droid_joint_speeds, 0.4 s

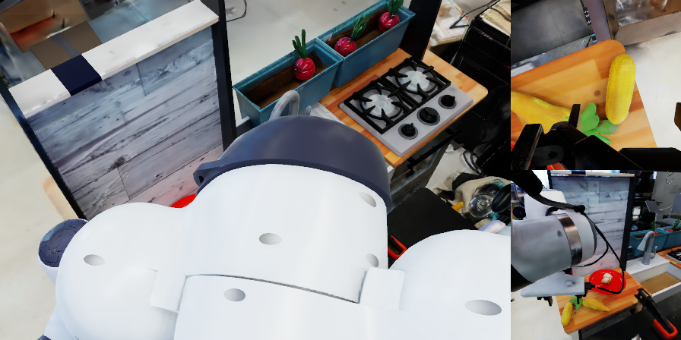R joints 49 54 -15 -108 29 159 32, 498 311 180, 3 -1 -100, 32 95 0, 88. Camera 154 282 1038, 45 -34 -83, -61 -80 0

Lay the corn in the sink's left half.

[-0.03, 0.28, 0.04, 0.20, 0.09, 0.06, 0.05, 0.33]
